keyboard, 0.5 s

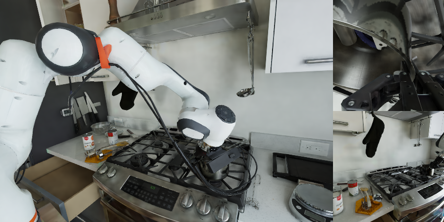R 112 413 675, -17 80 58, -87 16 -47, 8. Camera 546, -2 24 97, 100 7 0

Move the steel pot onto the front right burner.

> a1 x3
